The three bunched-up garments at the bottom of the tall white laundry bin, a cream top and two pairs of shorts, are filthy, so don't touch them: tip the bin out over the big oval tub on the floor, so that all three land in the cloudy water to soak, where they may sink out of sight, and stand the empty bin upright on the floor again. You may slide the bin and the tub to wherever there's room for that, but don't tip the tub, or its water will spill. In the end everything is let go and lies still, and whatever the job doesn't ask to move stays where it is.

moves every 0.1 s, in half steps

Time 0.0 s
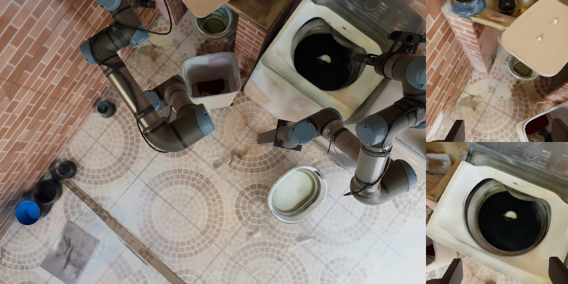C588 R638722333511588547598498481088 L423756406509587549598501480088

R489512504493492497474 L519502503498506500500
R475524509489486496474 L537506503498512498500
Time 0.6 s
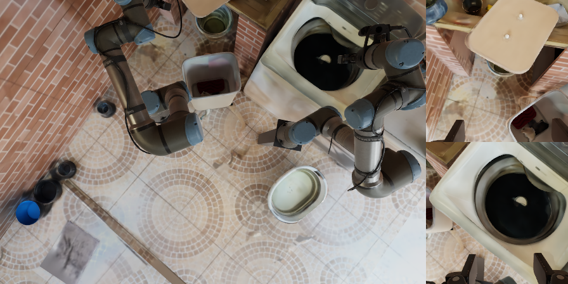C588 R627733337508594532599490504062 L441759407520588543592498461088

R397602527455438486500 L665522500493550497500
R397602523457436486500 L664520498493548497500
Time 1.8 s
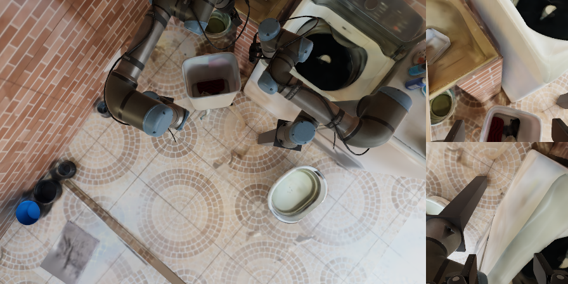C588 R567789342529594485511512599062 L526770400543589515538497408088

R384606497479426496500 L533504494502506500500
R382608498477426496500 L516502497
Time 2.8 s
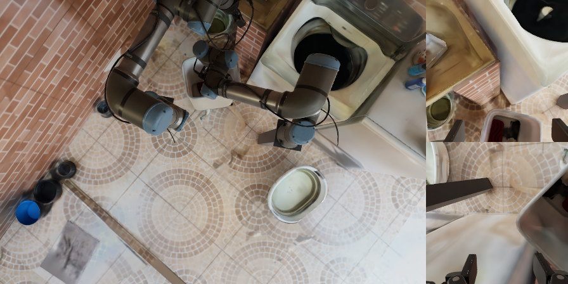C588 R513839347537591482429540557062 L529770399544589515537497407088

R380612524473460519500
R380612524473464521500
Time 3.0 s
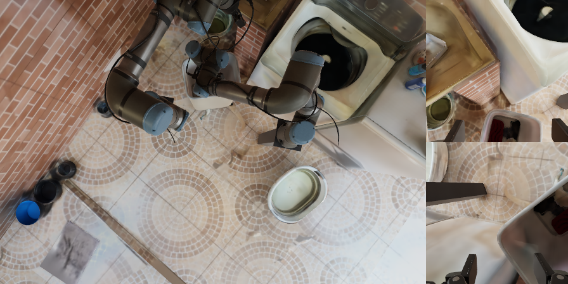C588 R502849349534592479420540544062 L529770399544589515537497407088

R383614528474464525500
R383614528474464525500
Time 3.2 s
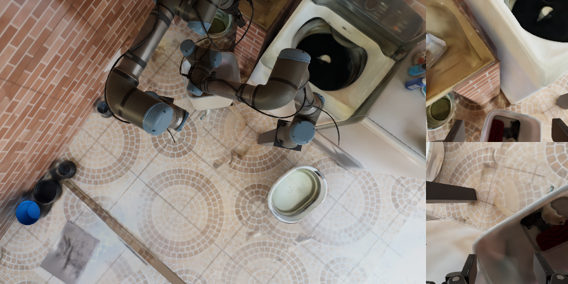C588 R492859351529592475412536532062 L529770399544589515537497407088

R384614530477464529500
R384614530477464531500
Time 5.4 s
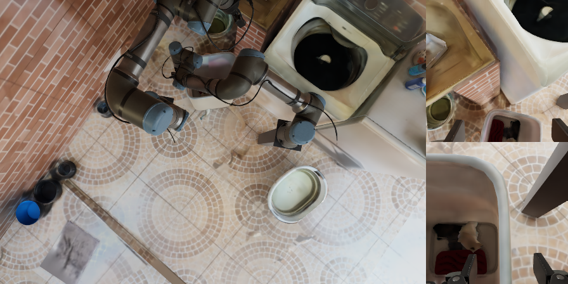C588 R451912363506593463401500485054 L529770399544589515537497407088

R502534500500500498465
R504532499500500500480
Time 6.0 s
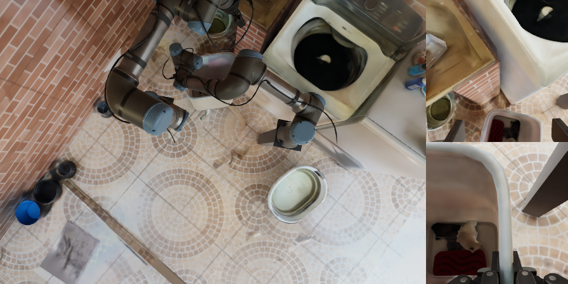C588 R451916363506593463401500485014 L529770399544589515537497407088

R502506500500500500486
R502506500500500500486
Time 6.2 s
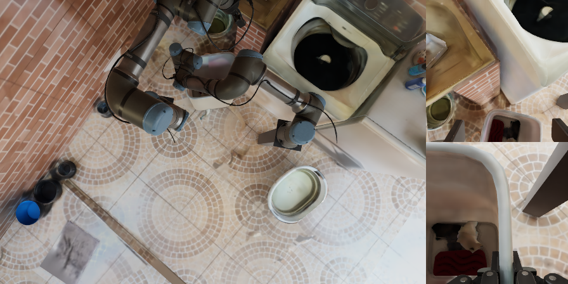C588 R451916363506593463401500485014 L529770399544589515537497407088

R502504500500500500486
R502504500
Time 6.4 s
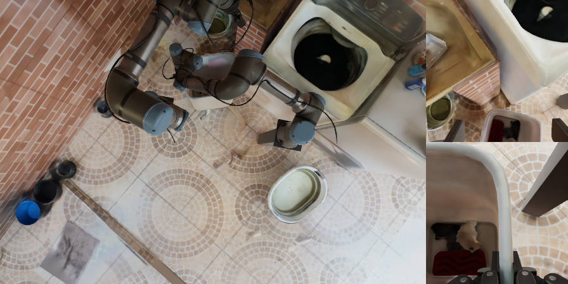C588 R451916363505593463401500485014 L529770399544589515537497407088

R504504499
R502504500
R504504499
R502504500
R502504500
R502504500
R502504500
R502504500
R502504500
R502504500
R502504500
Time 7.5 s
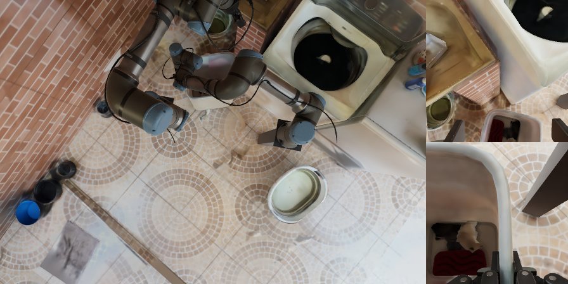C588 R451916363505593463401500485014 L529770399544589515537497407087

R514496489500496502490 L509506504498498500460
R525486479499492504490 L518510509496494499460
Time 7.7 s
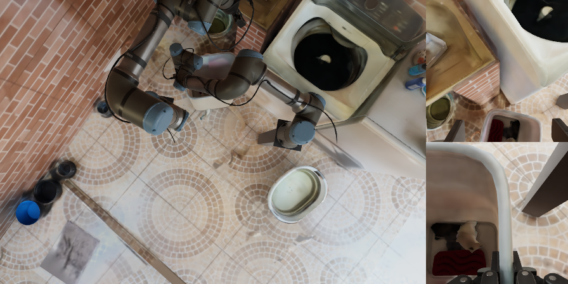C588 R452916362505593463401499484014 L529771400543589514537497407080

R535466467498488509490 L529518515491490496460
R529450468498486511490 L532522516490488492460
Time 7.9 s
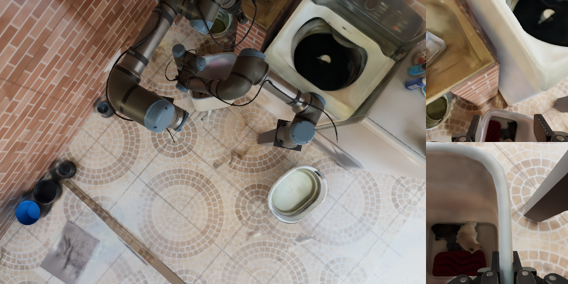C588 R456914359505593462402497480014 L532773401544589513540493409052

R517438485497492515490 L534524516486488488460
R507436505497500517490 L531524513485488486460
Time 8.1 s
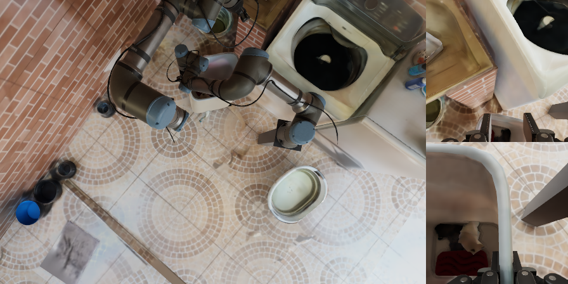C588 R458908358502592462403492478014 L535775402547588511543488411029

R502442534497516519490 L529528511481490485464
R502446553497526519490 L526528509481490483479
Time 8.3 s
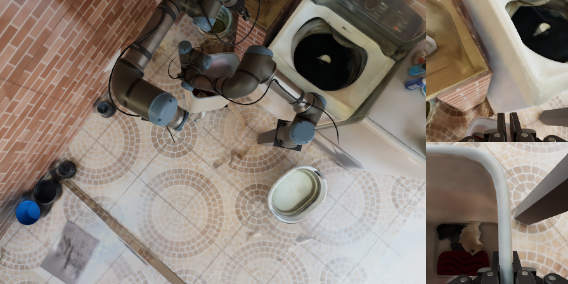C588 R458904361495592461402487483014 L538777403551586508545481413004

R498450564499534518490 L525532505476490482492
R495452562499536516490 L525534503474488480500
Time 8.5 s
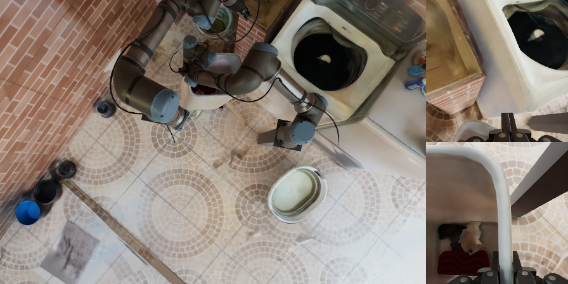C588 R458900367485591462402482494014 L540780403556583503547472416000

R497448558501536516490 L524538498474490479500
R496442556499536516490 L523540494474492479500
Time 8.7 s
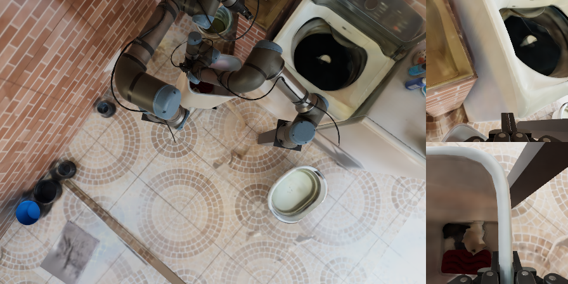C588 R458896372477590464403477505014 L543783403561579498547462420000

R503436536501536516490 L520538488474494480500
R504436522503536516490 L518536488474494482500
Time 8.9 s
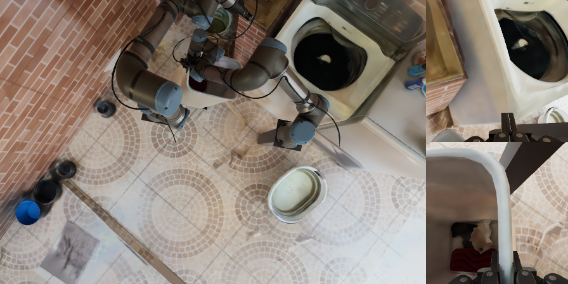C588 R459892375471589466404474513014 L544786402565576494546455424000

R517432485505542513490 L515540483474496482500
R525430461505546513490 L514544479474496480500
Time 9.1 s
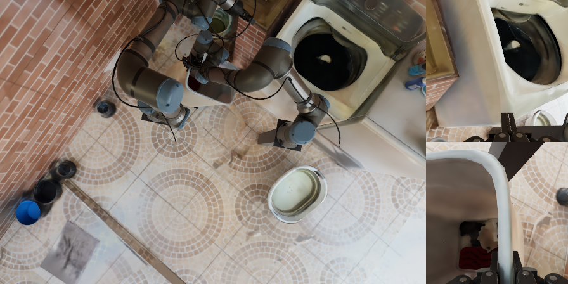C588 R461885374461588473409469528015 L546790400570570488544444429000

R552428429501554508490 L514552467472496479500
R566428416501554504490 L515556461469496477500
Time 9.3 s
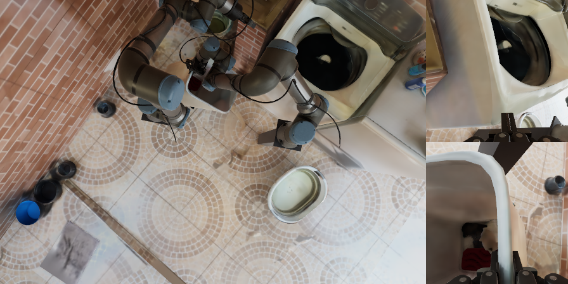C588 R466880367455587480416467543015 L548795397575564483540435435000

R583428401500556498490 L513568449467498476500
R586428394500552498490 L512572443465500476500
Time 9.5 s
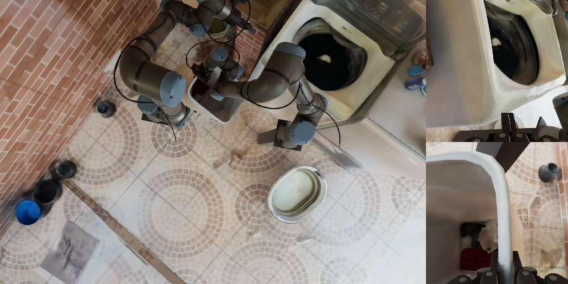C588 R472875360454588486422467553015 L549799394579558478537428441000

R584426386500548498490 L507580428463500476500
R578426384498544500490 L507582419463500476500
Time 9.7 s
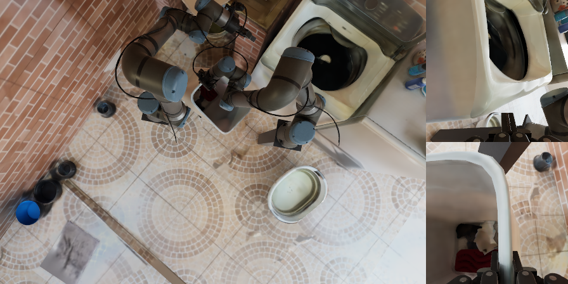C588 R482868347453588495433469568014 L550808386583547470529417452000

R567426378500538500490 L504588404461500477500
R560428373500536502490 L507592395457500479500
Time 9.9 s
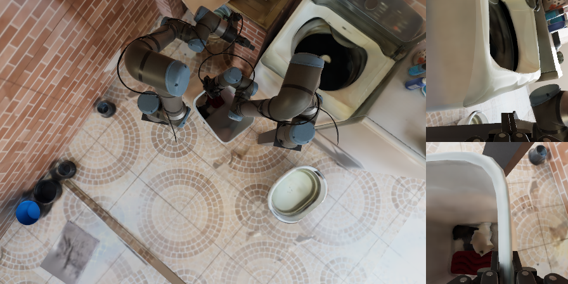C588 R487863339454589499440469574014 L550814379586539467524412460000

R548428367500530502490 L510596382454504482500
R544430364498526502490 L514600377453506487500
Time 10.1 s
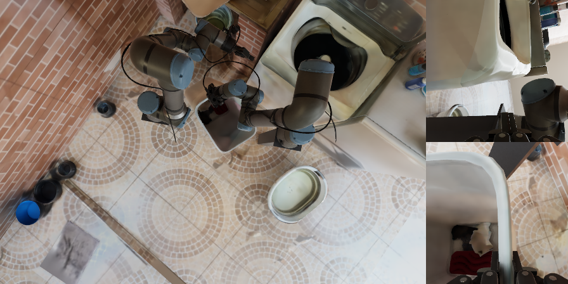C588 R493855324454588505450469581014 L551824366588526460517404476000

R535432359498520502490 L518604370449508489500
R530434356500516502490 L520608366448508494500
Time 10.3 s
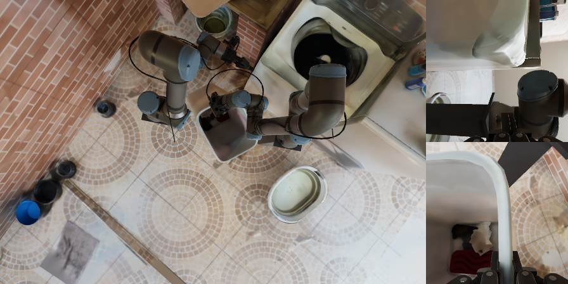C588 R496851314454589507454470583014 L553831358587519455515402487000

R522436356500510502490 L523610361447510498500
R517436354 L523610361447512500500
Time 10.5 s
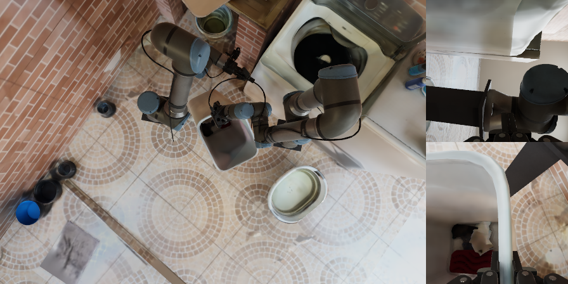C588 R499844298454588509457469585014 L555844342586508449513401507000

R513436353500498500490 L524608359449516501500
R511434351500492502490 L525608361453516501500
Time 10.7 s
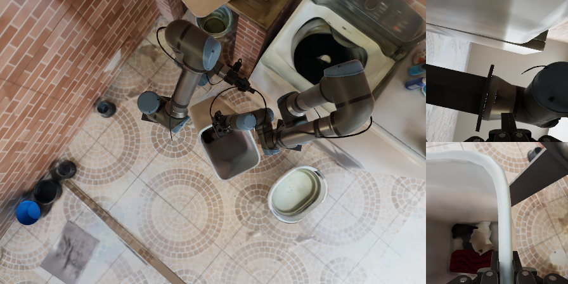C588 R500839285454589509456469585014 L558854329583499444514404522000

R505430353500482502490 L523606363460518501500
R501424353501476504490 L520606366462520501500
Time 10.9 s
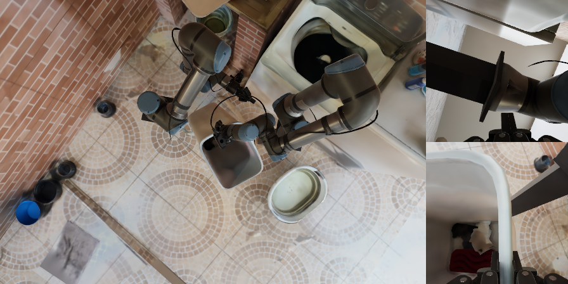C588 R501835275454588507454469583014 L559861320581494441515406531000

R497418356500470502490 L517602363465522498500
R498414358500466502490 L514602359467522496500
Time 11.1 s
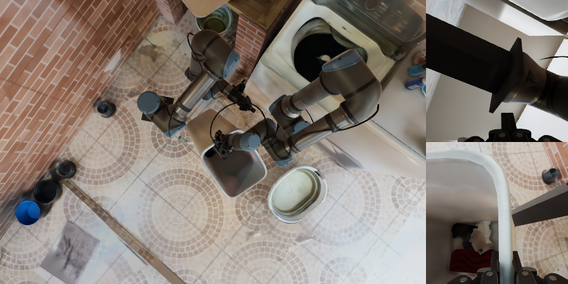C588 R501826258453588502444468577014 L561873304575485436518411542000

R495408363500462502490 L512602355470524493500
R495406365501460504490 L507604354474526491500
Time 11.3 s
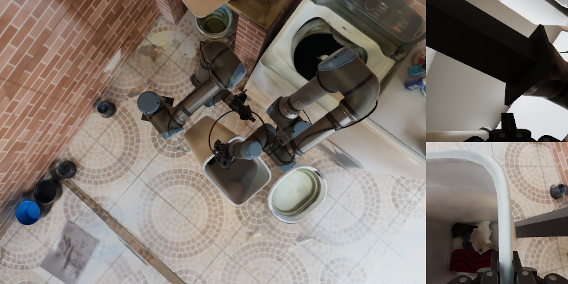C588 R501818246453588497435468569014 L562882291570477432520415549000

R494402371501456504490 L500600349477530486500
R497402374501454504490 L496598346478532482500
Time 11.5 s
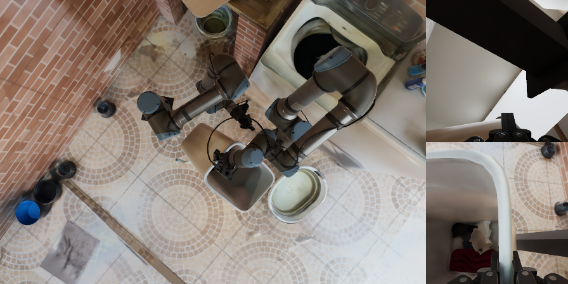C588 R501810235453588491427467560014 L563891278562469428521418553000

R500402380501452504490 L487592344479536477500
R503406385501452504490 L483588343481536475500
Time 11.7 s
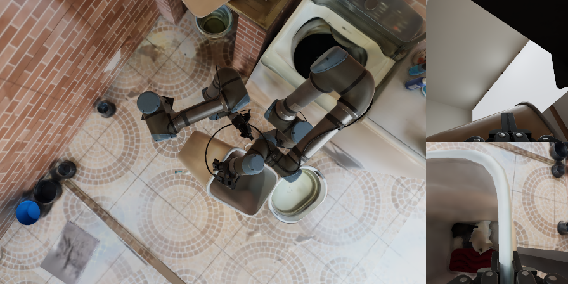C588 R501802224454587484419466548014 L562900263551460424521420556000

R508408393501452504490 L472580340483540475500
R511410398500452502490 L466576340483542473500
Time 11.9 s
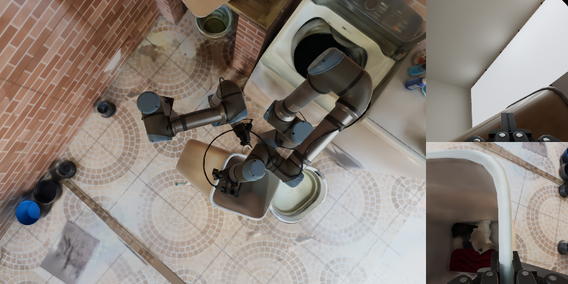C588 R502794215456587478413465535014 L559907249538452420522421557000

R519416407501452504490 L455568337486544470500
R523420414501452504490 L449562337486544470500
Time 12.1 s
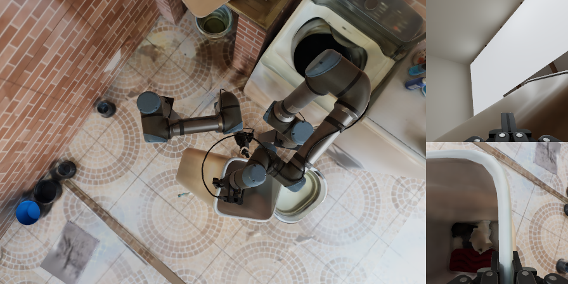C588 R503788208459587473410465525014 L556912238525447419522422558000

R531430427501454504490 L444550342492542469500
R536436434498458502490 L441544348494540469500
